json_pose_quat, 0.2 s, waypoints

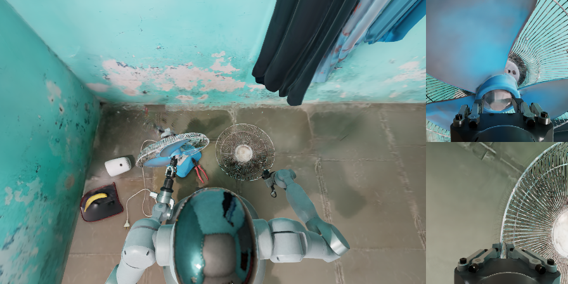R 326 -327 59, 22 17 -96, 84 47 28, 7. L 385 206 334, 96 -23 14, -12 6 99, 47. Camera 69 3 1450, 34 0 -94, -1 -100 0
{"right": {"position": [0.326, -0.327, 0.059], "rotation": [0.051, 0.498, 0.855, 0.131], "gripper": 0.007}, "left": {"position": [0.385, 0.206, 0.334], "rotation": [0.598, 0.508, 0.417, 0.458], "gripper": 0.047}}

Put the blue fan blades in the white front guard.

{"right": {"position": [0.320, -0.334, 0.060], "rotation": [0.053, 0.499, 0.855, 0.127], "gripper": 0.001}, "left": {"gripper": 0.046}}
